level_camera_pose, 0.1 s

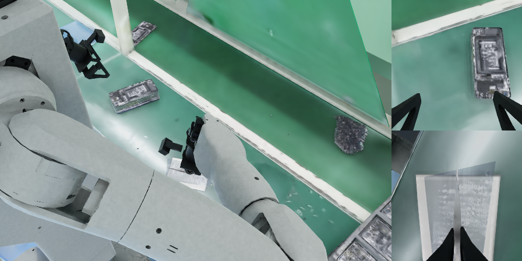R -18 974 614, -20 98 5, 22 0 98, 7. L -320 867 960, 55 79 27, 45 0 -89, 89. Camera 997, 0 78 62, 100 0 0
R495744403480598505522500598007 L420717490555579527545500411089

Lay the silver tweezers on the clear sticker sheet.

R495744403479598504522501598025 L420717491555579527545499411090
